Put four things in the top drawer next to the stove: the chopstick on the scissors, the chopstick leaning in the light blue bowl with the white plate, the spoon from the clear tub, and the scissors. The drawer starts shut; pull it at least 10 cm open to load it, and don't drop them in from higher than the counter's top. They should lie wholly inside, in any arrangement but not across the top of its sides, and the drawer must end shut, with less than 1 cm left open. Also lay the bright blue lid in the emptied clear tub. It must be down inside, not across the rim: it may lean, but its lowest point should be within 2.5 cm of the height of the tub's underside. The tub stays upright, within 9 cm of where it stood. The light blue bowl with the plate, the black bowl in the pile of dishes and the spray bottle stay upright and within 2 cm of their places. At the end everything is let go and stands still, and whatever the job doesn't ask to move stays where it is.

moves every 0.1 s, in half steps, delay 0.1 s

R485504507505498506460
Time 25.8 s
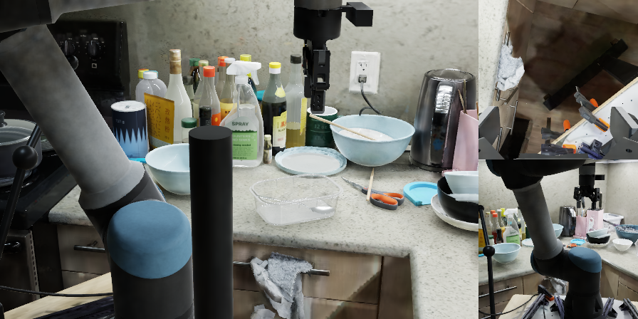C522 R531579506500600500502500400085

R473510515511498509460
R441520533521494521460
R414528548532492531490
R383534567544490541460
R361538581552490551461
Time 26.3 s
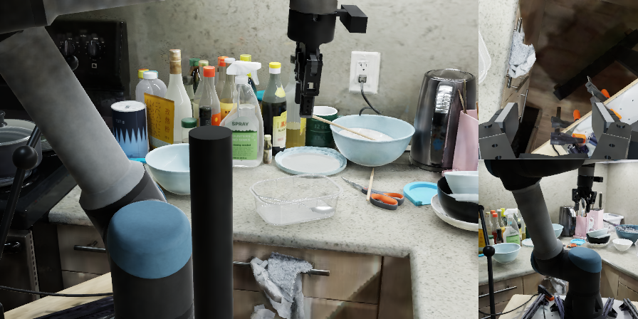C522 R524581510491599510505510401045

R347540590558488555474
R341540595562488560474
R339540595562490563484
R339540595563490564500
R340540593562492565500
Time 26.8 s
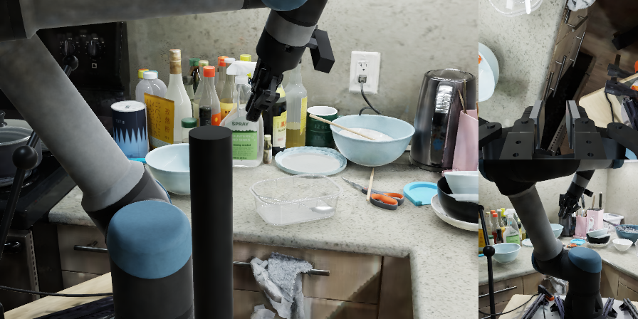C522 R501587524461585537503541409019

R342540592562492565500
R342538589563494570500
R340536590566494573500
R337536590567496574500
R336534589568500576500
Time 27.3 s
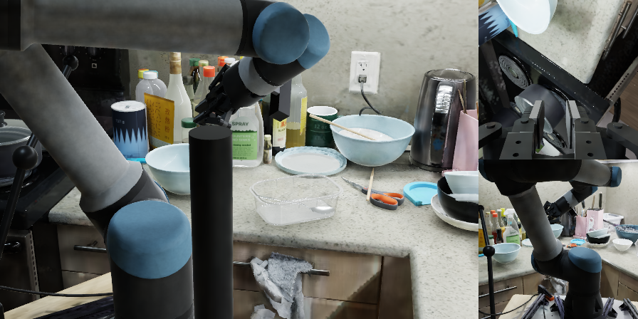C522 R477593538435549557487568428019

R329542587566506573500
R325550582562512568500
R322572572544522551500
R321594562526528536500
R320614552510534521500
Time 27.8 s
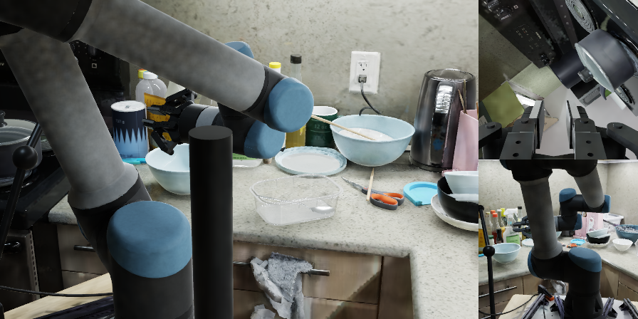C522 R454598550427506568462579452019

R319624545500534513500
R331644522485532495500
R344658503470530481500
R373676478455528463500
R398694459441524448500
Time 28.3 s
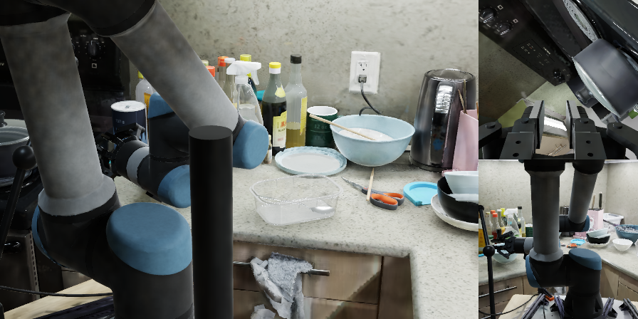C522 R426618558441506581451577458019

R434700448434522436500
R463700445432520427500
R489690454437522427500
R510678465446522428500
R524662479457524434500
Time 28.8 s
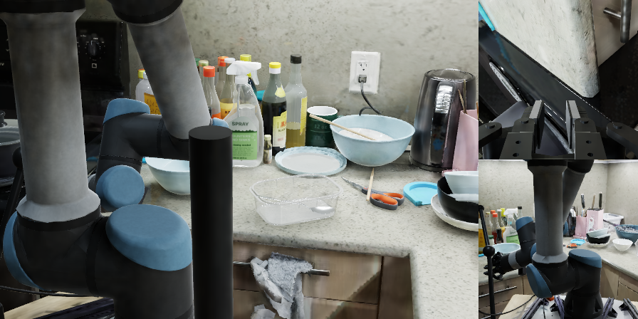C522 R419647552461549578469573439019

R533650492465524438500
R534626500475522447500
R532608504482520455500
R525584505487516464500
R521566506491512471500
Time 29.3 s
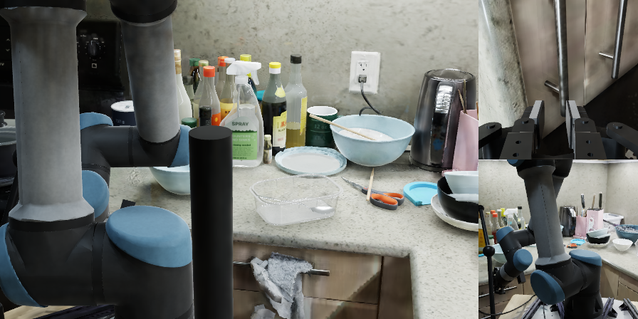C522 R423665552485567572481570431019

R517550504494510478500
R513540502496508483500
R508528501496506490500
R504518499498504494500
R503510497
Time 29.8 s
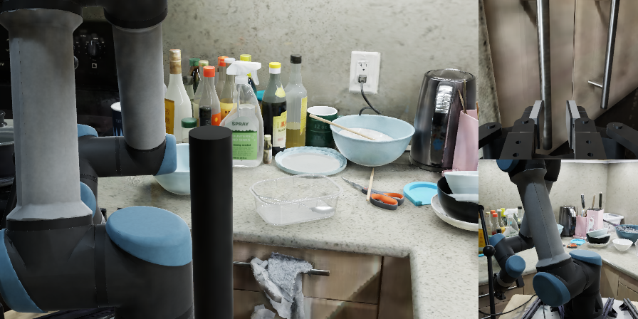C522 R425673553497571571486570430019

R500506497
R500504497
R500504497
R500504497
hold
hold
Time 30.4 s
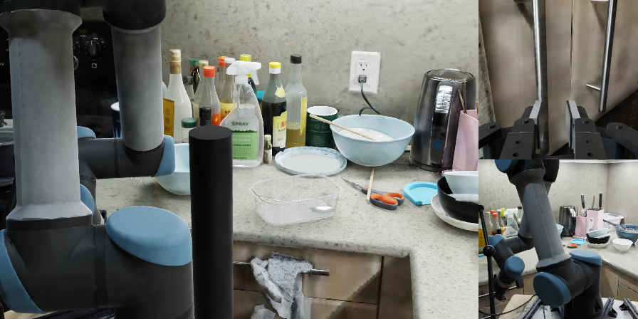C522 R425674552498571570486569429019

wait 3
R498502504504500499500
R496504511507500496500
R493508519513502494500
R493510525518502493500
R491512529522502492500
R489514533522504492500
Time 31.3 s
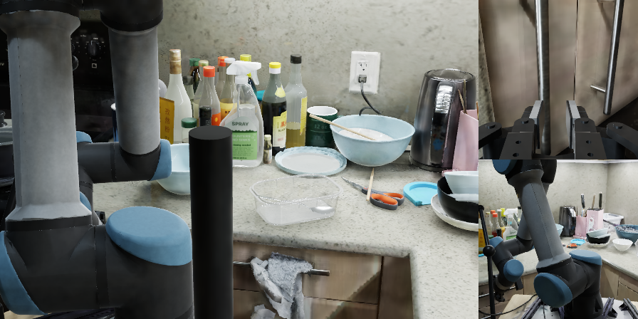C522 R425675555500567574487574434019

R491514532522504492500
R491514529520504493500
R492514528518504493500
R495514525515506493500
R497514524512508492500
